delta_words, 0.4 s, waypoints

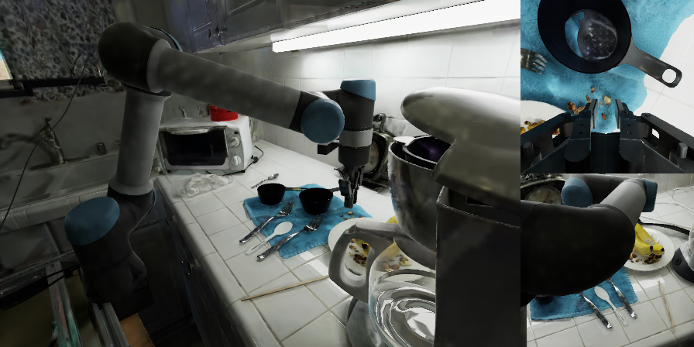R 217 349 612, 0 100 0, 60 0 80, 23. Camera 402, -3 39 92, 100 8 0

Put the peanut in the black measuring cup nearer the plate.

R left 1 down 29 away 1 close 1
